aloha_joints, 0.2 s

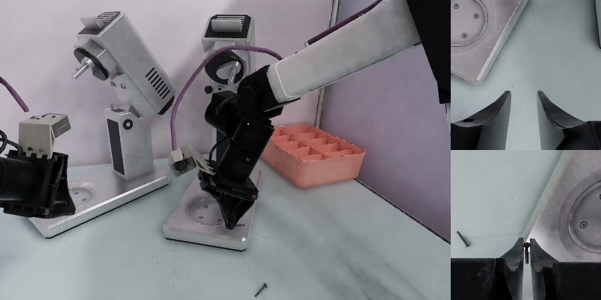R joints 32 109 78 -46 -22 -53, 308 -74 72, 0 43 -90, 100 -5 -3, 7. L joints -8 81 38 9 17 12, 368 212 113, 74 -41 -54, -48 -88 1, 26. Camera -114 55 399, 89 -25 -38, -27 -96 2
[-0.134, 1.409, 0.656, 0.155, 0.302, 0.210, 0.30, 0.563, 1.895, 1.364, -0.796, -0.379, -0.921, 0.07]

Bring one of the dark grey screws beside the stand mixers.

[-0.135, 1.409, 0.655, 0.169, 0.299, 0.210, 0.30, 0.631, 1.951, 1.437, -0.851, -0.446, -1.031, 0.00]
